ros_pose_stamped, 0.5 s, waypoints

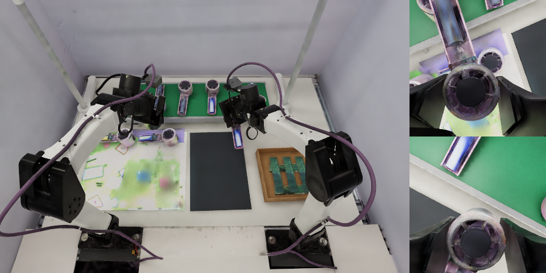R 437 -102 109, 67 34 -66, 50 -86 6, 59. L 381 190 161, 58 -29 -76, -36 -93 9, 59. Camera -113 9 851, 52 0 -86, 2 -100 2
right_pose: {position: {x: 0.4371, y: -0.1022, z: 0.1087}, orientation: {x: -0.877, y: -0.249, z: -0.403, w: 0.079}}
right_gripper: {position: 0.0585}
left_pose: {position: {x: 0.3812, y: 0.1901, z: 0.1608}, orientation: {x: 0.925, y: -0.158, z: 0.329, w: 0.103}}
left_gripper: {position: 0.0588}

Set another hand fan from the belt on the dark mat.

right_pose: {position: {x: 0.3954, y: -0.1031, z: 0.0831}, orientation: {x: -0.865, y: -0.221, z: -0.444, w: 0.075}}
right_gripper: {position: 0.0180}
left_pose: {position: {x: 0.3363, y: 0.1380, z: 0.1728}, orientation: {x: 0.918, y: -0.129, z: 0.364, w: 0.088}}
left_gripper: {position: 0.0184}
